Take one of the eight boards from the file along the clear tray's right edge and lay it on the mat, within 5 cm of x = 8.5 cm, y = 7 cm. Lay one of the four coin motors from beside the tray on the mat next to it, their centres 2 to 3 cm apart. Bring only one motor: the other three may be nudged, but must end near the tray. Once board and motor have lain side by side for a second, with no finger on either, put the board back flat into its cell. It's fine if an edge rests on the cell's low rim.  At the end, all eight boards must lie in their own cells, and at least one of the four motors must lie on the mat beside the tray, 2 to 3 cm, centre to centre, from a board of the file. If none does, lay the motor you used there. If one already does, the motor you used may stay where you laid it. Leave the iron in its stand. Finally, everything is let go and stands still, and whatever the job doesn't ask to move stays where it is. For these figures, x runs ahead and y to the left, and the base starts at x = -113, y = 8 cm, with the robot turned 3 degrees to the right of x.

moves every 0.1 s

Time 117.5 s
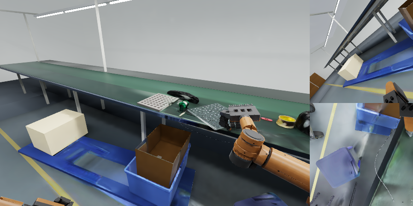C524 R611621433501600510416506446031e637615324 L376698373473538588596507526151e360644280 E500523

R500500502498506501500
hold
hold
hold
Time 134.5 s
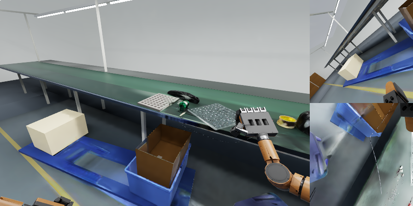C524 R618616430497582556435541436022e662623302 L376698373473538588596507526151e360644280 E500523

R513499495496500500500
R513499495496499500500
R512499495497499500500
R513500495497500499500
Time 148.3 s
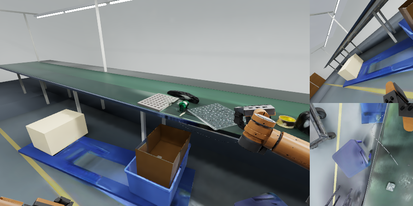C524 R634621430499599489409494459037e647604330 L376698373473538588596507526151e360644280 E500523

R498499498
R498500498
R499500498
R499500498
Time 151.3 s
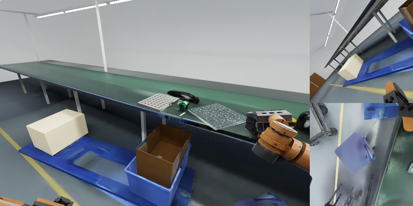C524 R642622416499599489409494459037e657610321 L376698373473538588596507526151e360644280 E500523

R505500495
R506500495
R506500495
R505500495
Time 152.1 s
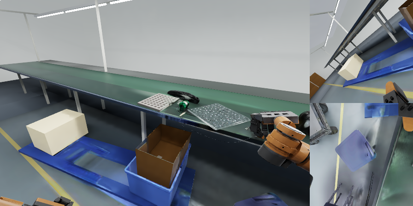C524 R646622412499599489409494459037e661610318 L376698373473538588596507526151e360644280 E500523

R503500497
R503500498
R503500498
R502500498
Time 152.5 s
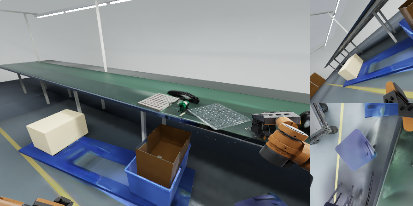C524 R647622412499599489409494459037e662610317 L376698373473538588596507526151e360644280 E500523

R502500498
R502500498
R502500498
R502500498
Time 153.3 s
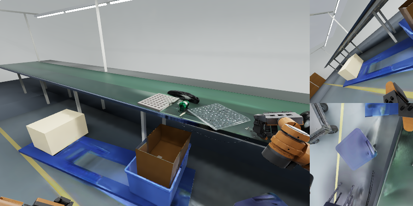C524 R648622410499599489409495459037e663610316 L376698373473538588596507526151e360644280 E500523

R502500499
R503500499
R502500498
hold
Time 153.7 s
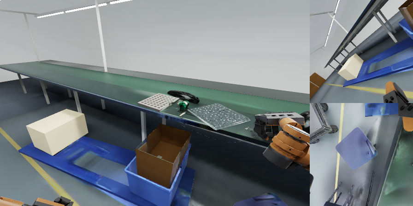C524 R649622410499599489409494459037e664610316 L376698373473538588596507526151e360644280 E500523

hold
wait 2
R500497500499501500500
R499495501498501499500
R502494498496501497500
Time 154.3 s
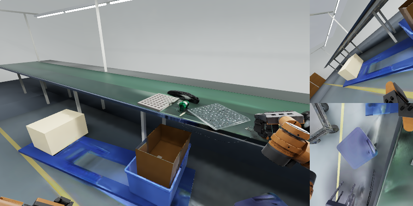C524 R649621409500599486408495461037e663609317 L376698373473538588596507526151e360644280 E500523

R508494494495501496500
R508494495495501497500
R508497494496501498500
R509499493497501498500
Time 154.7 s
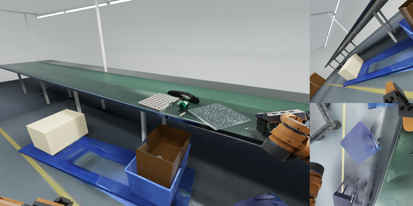C524 R653619406505598479407496462037e663607320 L376698373473538588596507526151e360644280 E500523

R510500493497501498500
R509500493497501498500
R507502494
R506503495
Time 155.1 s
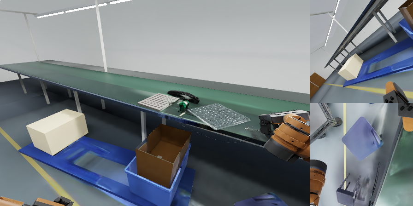C524 R657620404506597476407497464037e664607319 L376698373473538588596507526151e360644280 E500523

R506503496
R505502497
R502503498
R500504500
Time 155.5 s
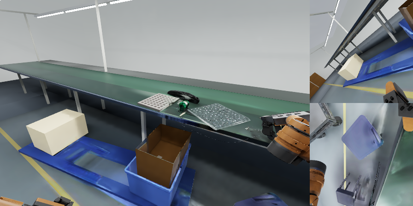C524 R658621402506597476407497464037e666607317 L376698373473538588596507526151e360644280 E500523

R500503500
R500502500
R499501502
R498501503
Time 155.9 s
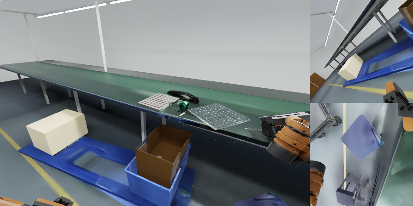C524 R658621403507597476407497464037e666608317 L376698373473538588596507526151e360644280 E500523

R497500503
R497500503
R497500504
R498500503
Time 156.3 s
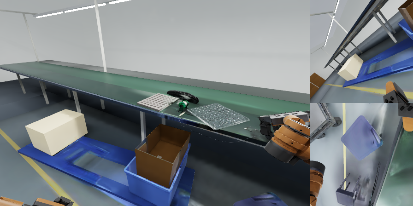C524 R657621404506597476407497464037e665607318 L376698373473538588596507526151e360644280 E500523

R498500503
R498500503
R498500502
R498500502
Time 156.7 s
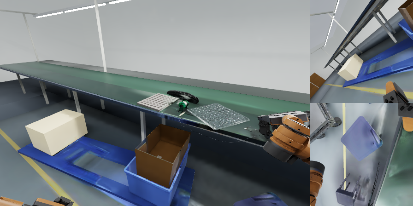C524 R656621405506597476407497464037e664607319 L376698373473538588596507526151e360644280 E500523

R499500502
hold
R499500501
R498500502
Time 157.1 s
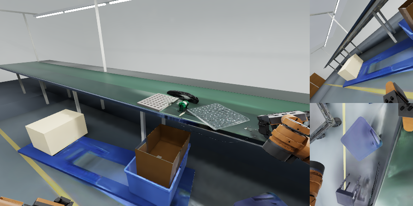C524 R656621406506597476407497464037e663607319 L376698373473538588596507526151e360644280 E500523

R498500502
R498500502
R498500502
R499500502
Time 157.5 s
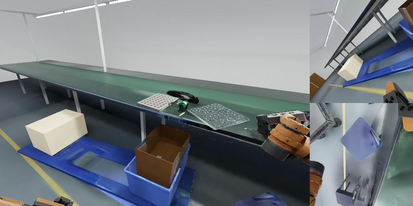C524 R655621407506597476407497464037e663607320 L376698373473538588596507526151e360644280 E500523

R499500502
hold
hold
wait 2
R500499501
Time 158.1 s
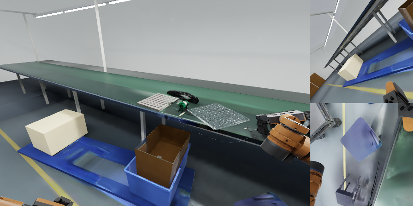C524 R655621407506597476407497464037e662607320 L376698373473538588596507526151e360644280 E500523

R500497500
R496495504
R492494508
R491495507
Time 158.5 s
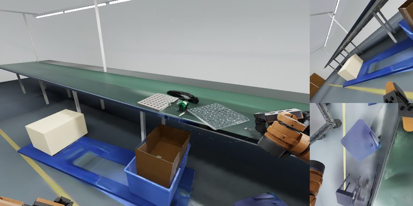C524 R653620409506597476407497464037e660606322 L376698373473538588596507526151e360644280 E500523

R491496508
R491497509
R490498509
R490498510
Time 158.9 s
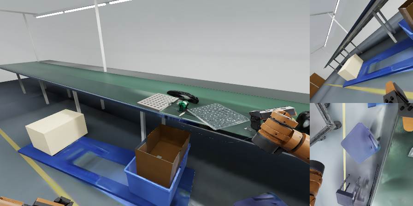C524 R649619413506597476407497464037e656605325 L376698373473538588596507526151e360644280 E500523

R494498506
R494499506
R491500508
R490499509
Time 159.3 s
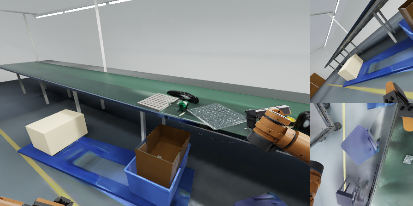C524 R646618416506597476407497464037e652604328 L376698373473538588596507526151e360644280 E500523

R491499509
R491500508
R495500504
R496500504
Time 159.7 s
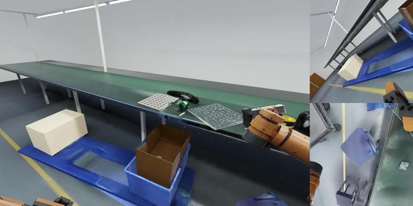C524 R643618419506597476407497464037e649603330 L376698373473538588596507526151e360644280 E500523

R494500506e489502503
R494500506e488503503
R494501505
R495500504
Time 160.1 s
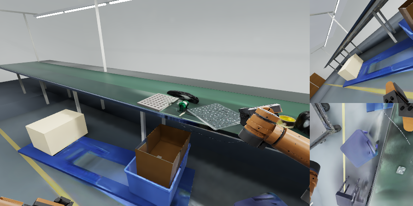C524 R641619421506597476407497464037e645603331 L376698373473538588596507526151e360644280 E500523

R496500504
R496500504
R497500503
R497500503
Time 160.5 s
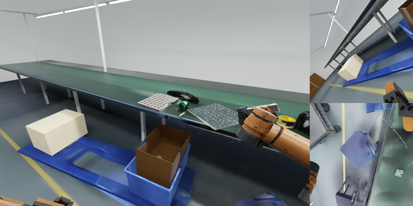C524 R639619423506597476407497464037e644603331 L376698373473538588596507526151e360644280 E500523

R498500502
R498500502
R498501502
R498501502e493504500
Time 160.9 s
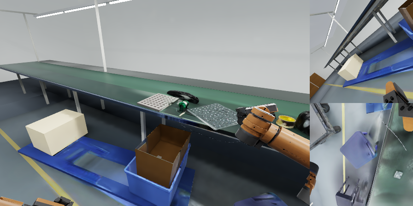C524 R638619424507597476407497464037e642602332 L376698373473538588596507526151e360644280 E500523

R498500502e493504500
R498501501
R499501501
R498501502
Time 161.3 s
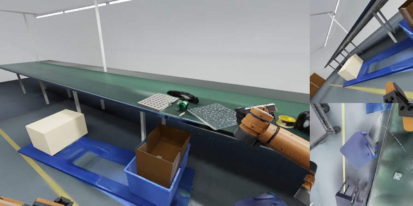C524 R637619424506597476407497464037e641603332 L376698373473538588596507526151e360644280 E500523

R498500502
R499500502
R499500502
R498500501
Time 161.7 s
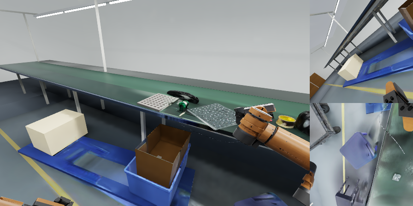C524 R637620425506597476407497464037e640603332 L376698373473538588596507526151e360644280 E500523

R498501501
R498501502
R499500502
hold
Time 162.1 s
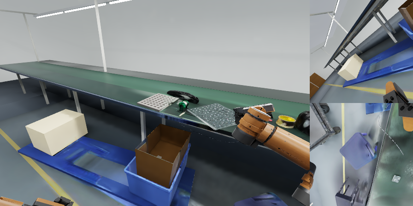C524 R636620426506597476407497464037e639603332 L376698373473538588596507526151e360644280 E500523

Re495503499
Re495504499
hold
hold
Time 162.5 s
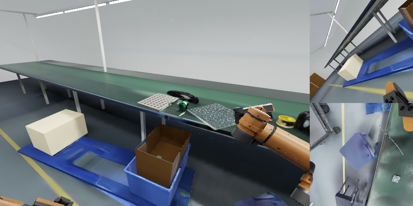C524 R636620426506597476407497463037e638604332 L376698373473538588596507526151e360644280 E500523

hold
hold
hold
hold
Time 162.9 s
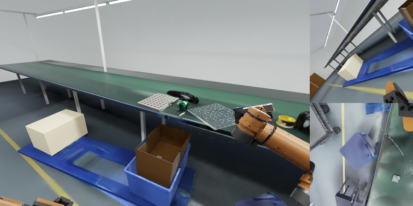C524 R636620426506597476407497464037e638604332 L376698373473538588596507526151e360644280 E500523

hold
R497501499
R495502499
R497503500
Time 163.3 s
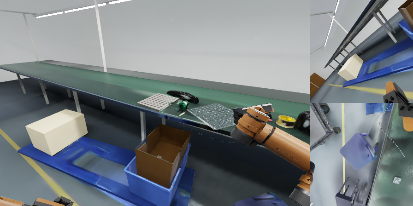C524 R635620425506597476407497463037e637604332 L376698373473538588596507526151e360644280 E500523

R500503500
R500503500
R500503500
R501502499
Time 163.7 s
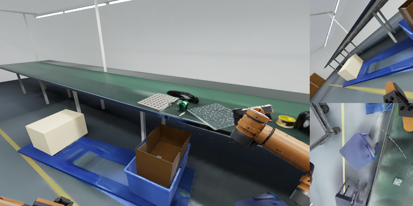C524 R635621425506597476407497463037e638605332 L376698373473538588596507526151e360644280 E500523

R502501497
R504500495
R505500494
R503500496
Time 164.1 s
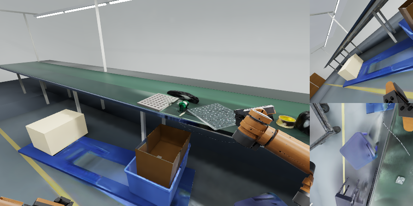C524 R636622423506597476407497463037e639606331 L376698373473538588596507526151e360644280 E500523

R503500497
R504500496
R504500495e499506497
R503500496e499506497
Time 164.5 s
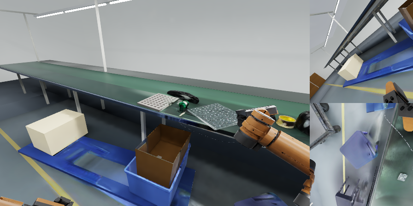C524 R638621422507597476407497463037e640607330 L376698373473538588596507526151e360644280 E500523

R501501497
R502500497
R503500497
R503500497
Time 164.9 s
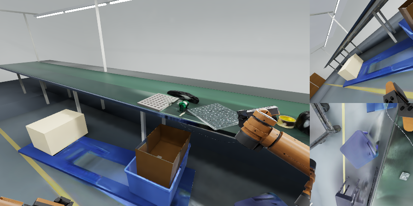C524 R639621420506597476407497463037e641608329 L376698373473538588596507526151e360644280 E500523

R502500497
R502501498
R502501498
R502500498
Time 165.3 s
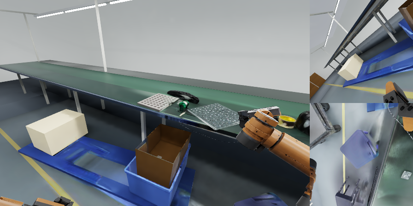C524 R640622420506597476407497463037e642608328 L376698373473538588596507526151e360644280 E500523

R502500498
R501500498
R501500498
R502500498
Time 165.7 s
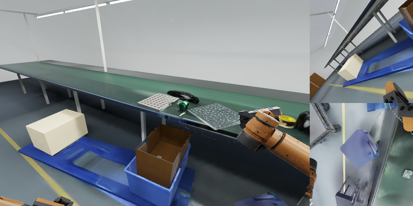C524 R640622419506597476407497463037e642609328 L376698373473538588596507526151e360644280 E500523

R502500498
R502500498
R502500498
R501500498
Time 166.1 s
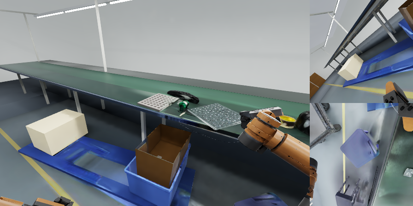C524 R641622418506597476407497463037e643609328 L376698373473538588596507526151e360644280 E500523

R501500498
hold
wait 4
R500499500
R500497501
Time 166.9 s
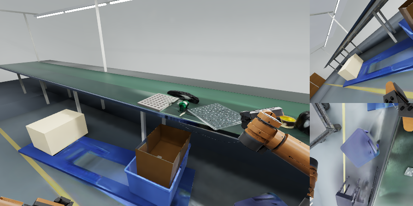C524 R641621418506597476407497463037e643609328 L376698373473538588596507526151e360644280 E500523

R499496502
R498496502
R498498501
hold
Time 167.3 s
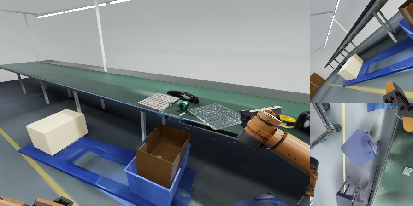C524 R641620418506597476407497464037e642608328 L376698373473538588596507526151e360644280 E500523

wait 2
R499501501
R498502502
R499503501
R500503500
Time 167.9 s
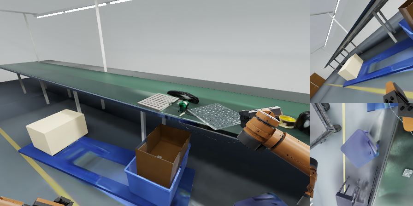C524 R640621419506597476407497464037e642609328 L376698373473538588596507526151e360644280 E500523

R502502498
R503501496
R505500493
R507500491
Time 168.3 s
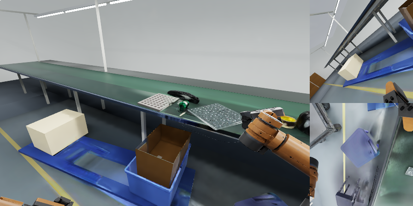C524 R642621416506597476407497463037e644610327 L376698373473538588596507526151e360644280 E500523

R507501493
R507501495
R507500495
R506500494
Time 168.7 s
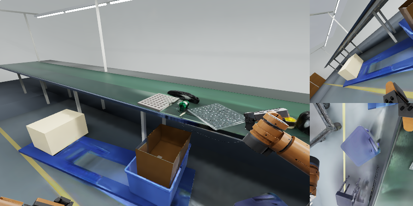C524 R644622414506597476407497463037e647611325 L376698373473538588596507526151e360644280 E500523

R506500495
R506500496
R503500498
R502500498
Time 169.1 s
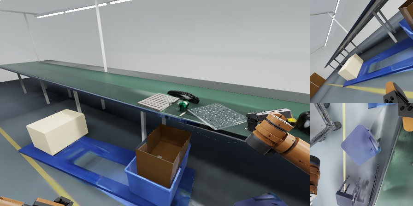C524 R646621412506597476407497463037e649611324 L376698373473538588596507526151e360644280 E500523

R504500497
R505500497
R504500498
R503500498
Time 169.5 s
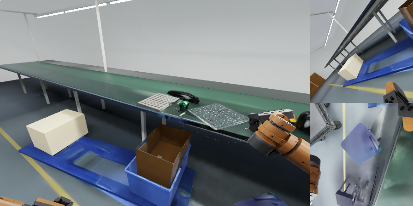C524 R648621411506597476407497463037e650612323 L376698373473538588596507526151e360644280 E500523

R503500498
R503501498
R503501498
R502500499
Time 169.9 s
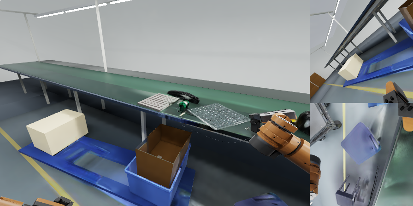C524 R649622410506597476407497464037e651612323 L376698373473538588596507526151e360644280 E500523

R502500499
R502500499
R502500499
R502500499
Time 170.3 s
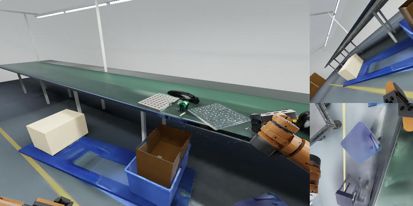C524 R650622410506597476407497464037e652612322 L376698373473538588596507526151e360644280 E500523

R502500499
R502500498
R502500498
R502500499
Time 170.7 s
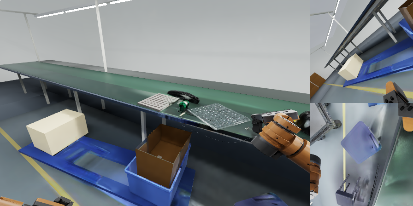C524 R651622409506597476407497464037e652612322 L376698373473538588596507526151e360644280 E500523

R502500499
R502500499
hold
hold
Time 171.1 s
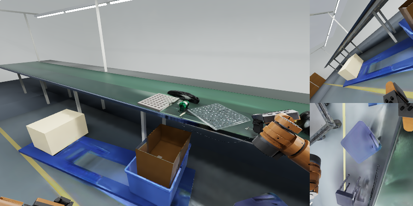C524 R651622409506597476407497464037e653612321 L376698373473538588596507526151e360644280 E500523

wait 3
R499498500500500500494
R499496500500500500494
R501493501
R502491502
